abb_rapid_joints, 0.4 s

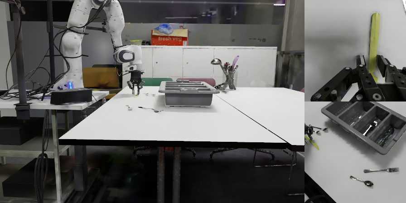R joints 21 18 4 -150 -3 168 120, 382 188 18, -1 1 -100, 100 -3 -1, 29. Camera 607 -1456 266, -6 98 -18, 100 6 0
MoveAbsJ [21.2,17.7,4.2,-149.5,-2.5,167.6,120.0], vmax, fine, tool0;
g_MoveTo 28.7;

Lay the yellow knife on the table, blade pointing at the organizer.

MoveAbsJ [21.8,18.6,3.6,-148.8,-4.2,167.9,120.9], vmax, fine, tool0;
g_MoveTo 29.0;
